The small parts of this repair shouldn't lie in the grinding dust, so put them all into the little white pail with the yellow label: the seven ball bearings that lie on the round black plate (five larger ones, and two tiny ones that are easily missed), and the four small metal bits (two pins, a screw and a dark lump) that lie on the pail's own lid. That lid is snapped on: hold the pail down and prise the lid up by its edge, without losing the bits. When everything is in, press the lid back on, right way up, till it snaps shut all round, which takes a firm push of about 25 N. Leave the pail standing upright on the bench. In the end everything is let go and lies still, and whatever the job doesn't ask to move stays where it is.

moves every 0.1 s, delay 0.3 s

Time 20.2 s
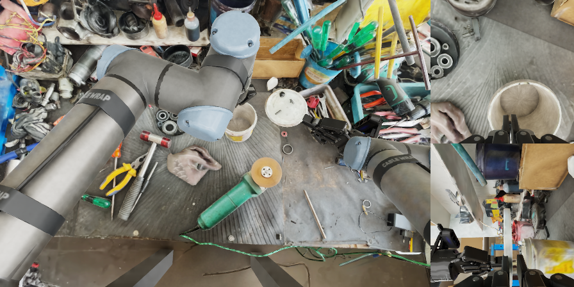C575 R559662311415500553499600499013 L510663316502600503594497533005

L504561499
L501552499500501500495
L500536499
L499523499
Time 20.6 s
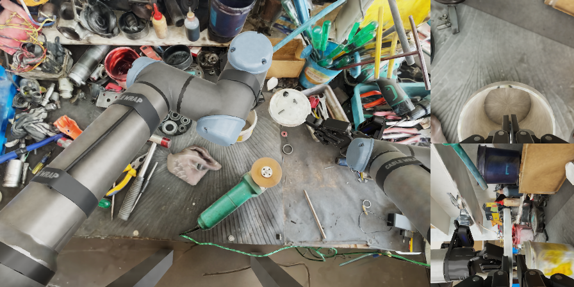C575 R560662311416500554500600499013 L515678317503600503594497533005

L499513499
L499507499
L499503499500500500514
L499500499500499500505
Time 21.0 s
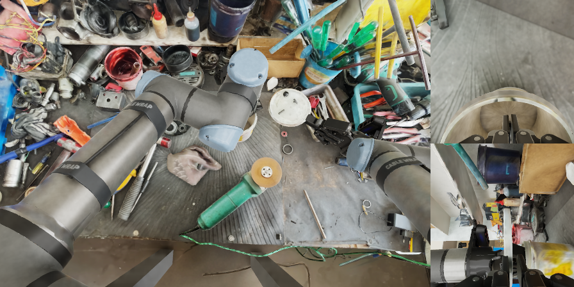C575 R560662311416500554500600500013 L515686317503600503594496533005

L500498500500499500505
L500498500500499500505
L500497500
L500497500
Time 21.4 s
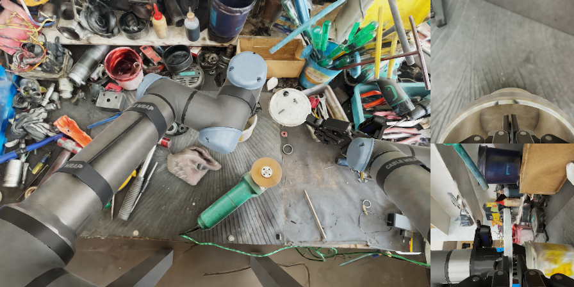C575 R560662311416500554500600500013 L515688317503600503594496533012

L500497501
L500497501
L500498501
hold
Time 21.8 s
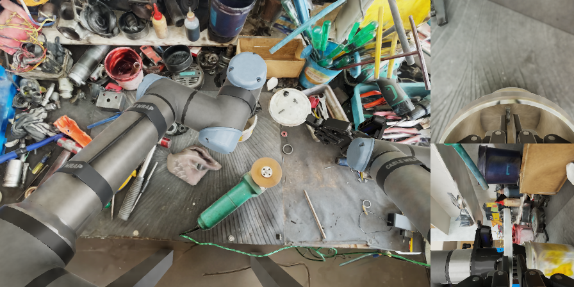C575 R560662311416500554500600500013 L514688316503600503594497533010

hold
hold
hold
L500490500
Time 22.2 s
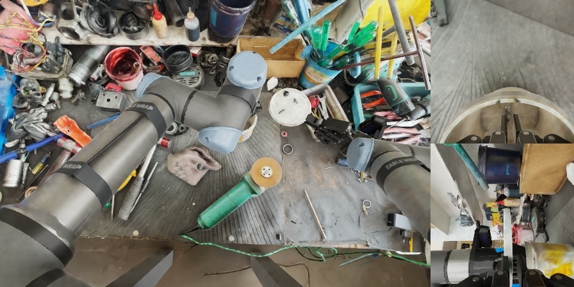C575 R560662311416500554500600500013 L514687317503600503594496533010

L500480499
L500456498500499500522
L500436498500498500522
L512421497499495500522
L523413496498491500522
L547424494497487501511
L567437493497483501500
